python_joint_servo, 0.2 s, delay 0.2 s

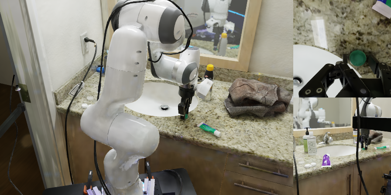R joints -42 16 1 -133 0 149 -96, 392 -347 13, 0 0 -100, -79 61 0, 47. Camera -699 57 845, 83 -17 -54, -20 -98 0
arm.servo_j([-0.738, 0.278, 0.011, -2.322, 0.009, 2.606, -1.682])
arm.gripper.move(0.047)

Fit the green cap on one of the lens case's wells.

arm.gripper.move(0.000)
